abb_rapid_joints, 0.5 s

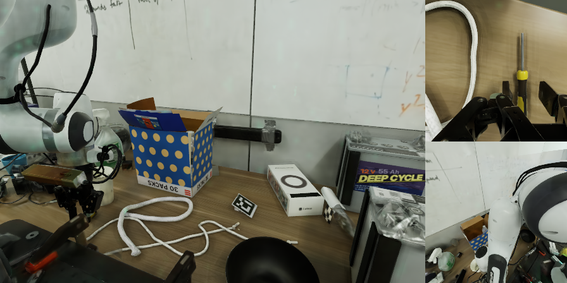R joints 33 44 8 -132 0 171 24, 313 324 28, -17 3 -99, -25 97 7, 36. Camera -5 -249 451, 84 41 -35, 43 -90 -2
MoveAbsJ [33.2,43.8,7.8,-132.1,0.4,170.6,23.8], vmax, fine, tool0;
g_MoveTo 35.7;

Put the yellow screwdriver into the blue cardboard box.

MoveAbsJ [33.9,46.1,7.2,-130.9,-0.3,172.1,23.0], vmax, fine, tool0;
g_MoveTo 0.0;
